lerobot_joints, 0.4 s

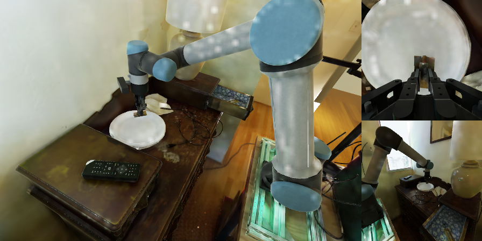R joints -190 -61 92 -121 -90 -61, 654 22 97, -1 0 -100, 78 -62 0, 12. Camera 260 552 609, 26 -72 -64, -90 -43 12
{"j1.pos": -189.9, "j2.pos": -60.6, "j3.pos": 92.0, "j4.pos": -121.0, "j5.pos": -90.1, "j6.pos": -61.5, "grip.pos": 14}

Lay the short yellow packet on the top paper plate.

{"j1.pos": -188.9, "j2.pos": -59.9, "j3.pos": 91.2, "j4.pos": -120.9, "j5.pos": -90.1, "j6.pos": -61.7, "grip.pos": 0}
